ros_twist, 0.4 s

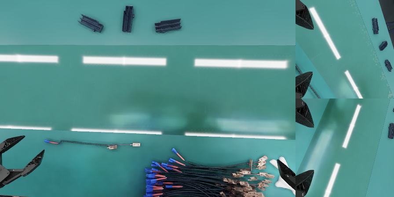R 273 -443 221, 53 23 -82, 38 -93 -1, 92. L 259 473 168, 62 -35 -70, -55 -84 -7, 92. Camera 412 -5 725, 6 6 -100, 3 -100 -6

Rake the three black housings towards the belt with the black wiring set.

right_twist: {linear: {x: 0.000, y: 0.000, z: 0.000}, angular: {x: 0.00, y: 0.00, z: 0.00}}
right_gripper: {position: 0.092}
left_twist: {linear: {x: -0.052, y: 0.082, z: -0.118}, angular: {x: 0.23, y: 0.25, z: -0.57}}
left_gripper: {position: 0.092}
